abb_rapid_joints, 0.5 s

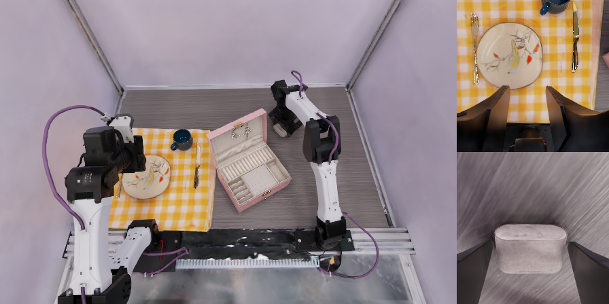R joints 13 139 120 -62 20 65, 485 -214 23, 21 -30 -93, -80 -61 1, 86. L joints 2 48 73 -68 1 1, 195 309 284, 74 0 -68, 0 -100 0, 40. Camera -168 20 947, 50 1 -87, 0 -100 -1
T_ROB_R: MoveAbsJ [13.5,139.3,120.4,-62.5,20.0,64.7], vmax, fine, tool0;
T_ROB_R: g_MoveTo 85.8;
T_ROB_L: MoveAbsJ [1.6,48.1,73.3,-67.7,1.4,1.0], vmax, fine, tool0;
T_ROB_L: g_MoveTo 39.7;

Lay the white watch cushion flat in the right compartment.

T_ROB_R: MoveAbsJ [13.5,140.0,121.1,-63.1,19.8,64.8], vmax, fine, tool0;
T_ROB_R: g_MoveTo 86.6;
T_ROB_L: g_MoveTo 40.0;
